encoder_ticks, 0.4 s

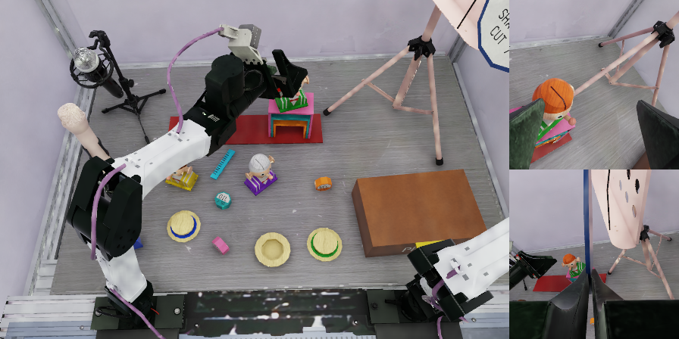R joints -67 70 122 -55 -77 18, 208 -364 566, 98 18 -1, 16 -92 -36, 3. L joints -35 101 78 20 3 -27, 451 -40 293, 78 -62 -7, -52 -72 46, 85. Camera -167 13 957, 49 3 -87, -2 -100 -4
1291,2850,3440,1423,1175,2251,3,1650,3203,2940,2281,2085,1739,85

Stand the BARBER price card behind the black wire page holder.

1302,2850,3354,1534,1199,2245,0,1636,3265,3101,2037,2042,1867,87
